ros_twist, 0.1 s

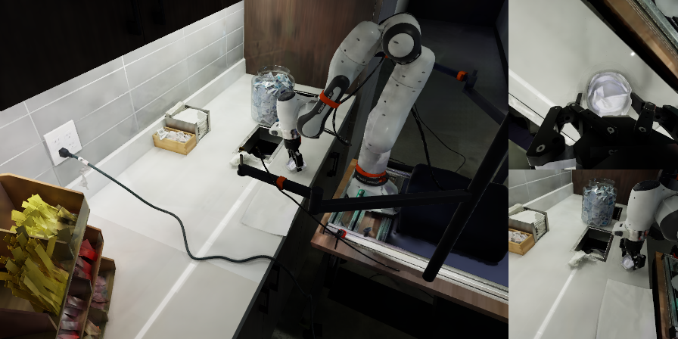R 301 37 8, -15 -14 -98, -69 72 0, 87. Camera -102 1189 928, 37 -70 -62, -88 -48 2

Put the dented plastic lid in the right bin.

twist: {linear: {x: 0.000, y: 0.005, z: 0.000}, angular: {x: 0.00, y: 0.00, z: 0.00}}
gripper: {position: 0.047}
